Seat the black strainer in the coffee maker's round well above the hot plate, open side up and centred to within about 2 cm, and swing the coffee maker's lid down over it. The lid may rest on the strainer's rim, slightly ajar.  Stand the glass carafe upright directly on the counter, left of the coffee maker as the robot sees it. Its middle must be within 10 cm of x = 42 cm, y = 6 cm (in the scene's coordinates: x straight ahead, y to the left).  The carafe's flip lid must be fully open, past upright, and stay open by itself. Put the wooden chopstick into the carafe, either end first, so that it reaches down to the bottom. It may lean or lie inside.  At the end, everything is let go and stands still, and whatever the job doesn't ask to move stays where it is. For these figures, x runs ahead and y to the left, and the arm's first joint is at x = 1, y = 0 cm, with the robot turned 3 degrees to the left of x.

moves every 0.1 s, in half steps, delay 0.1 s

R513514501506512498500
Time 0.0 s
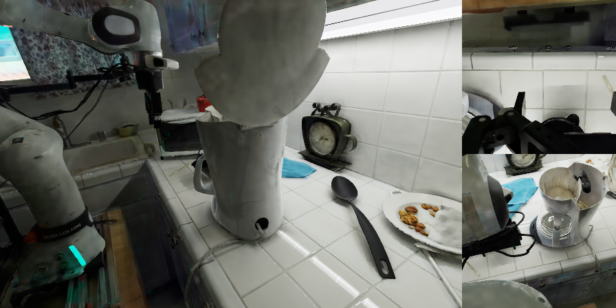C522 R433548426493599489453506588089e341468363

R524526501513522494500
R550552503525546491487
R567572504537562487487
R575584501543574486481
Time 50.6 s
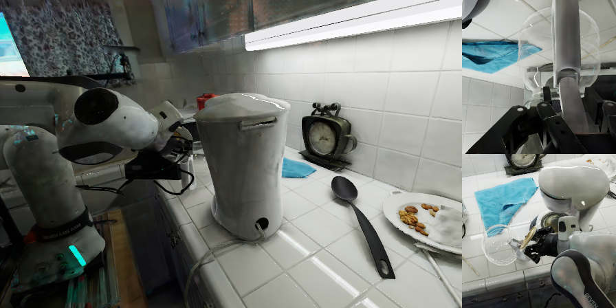C522 R455565415516558580402501519040e337510314

R503506498
R503504498
R503504498
hold
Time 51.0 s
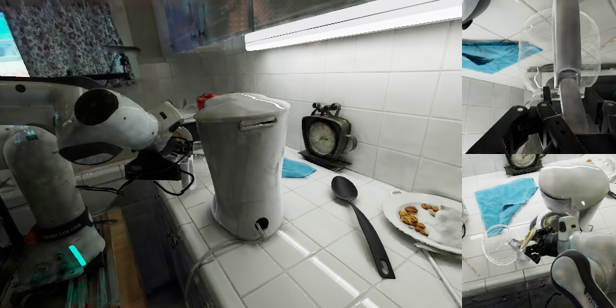C522 R455566415516558580402501519040e337509314

hold
hold
hold
hold
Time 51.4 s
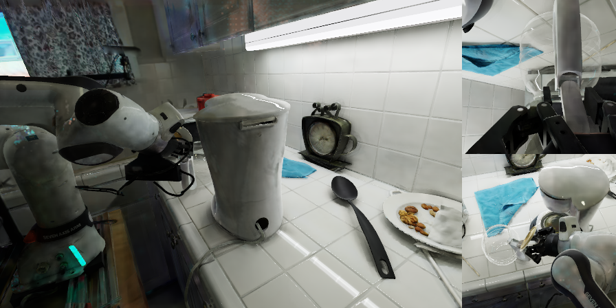C522 R455566414516559579402500519040e337509314

hold
hold
hold
hold
hold
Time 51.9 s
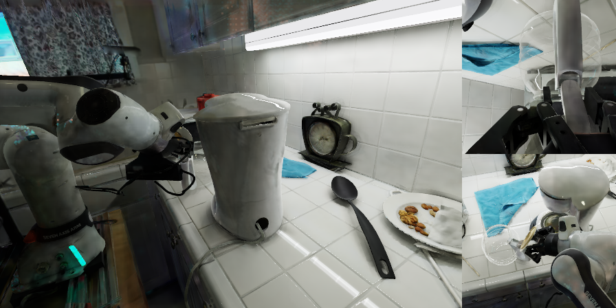C522 R455566414516559579402501519040e338509314

hold
R493490476498500501500
R488480453497500502500
R473452422486498504500
R457422399477498505500
R447382406461500507490
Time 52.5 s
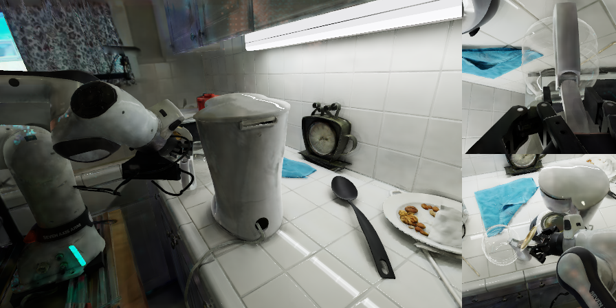C522 R455563408514562577402500518040e334508316

R441356422449502510490
R438350445441504513487
R437356460438506515494
R435398500444510518494
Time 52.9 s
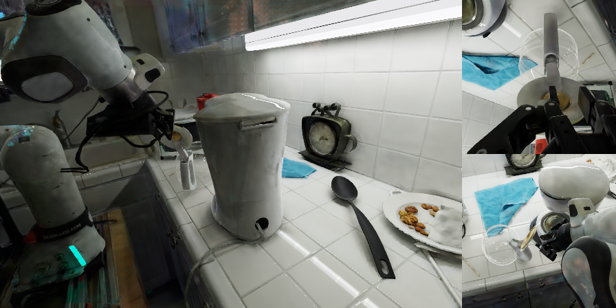C522 R448543398512579560401503517026e325507324

R434434534452514518500
R432482579457518519500
R429512607462522518500
R431534617465526516500
